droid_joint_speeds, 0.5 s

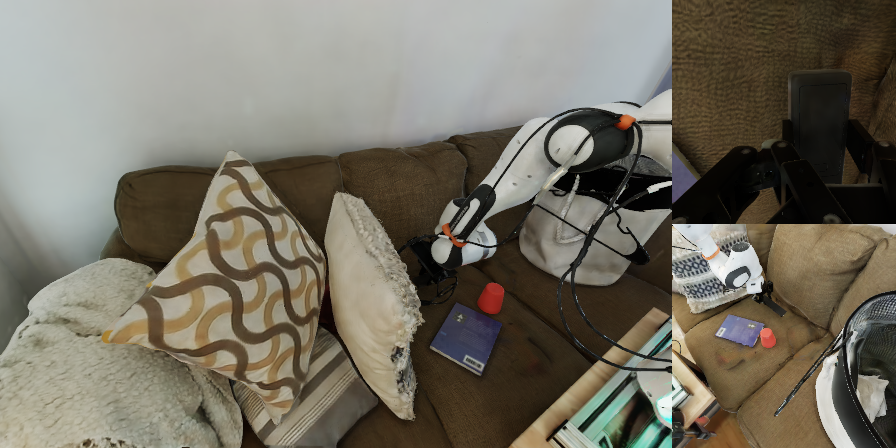R joints 1 68 -1 -101 9 179 86, 602 -15 77, 16 -1 -99, 98 -8 16, 43. Camera 85 724 881, 68 -45 -58, -52 -85 6

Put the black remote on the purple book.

[0.00, 0.00, 0.00, 0.00, 0.01, 0.01, -0.01, 0.97]
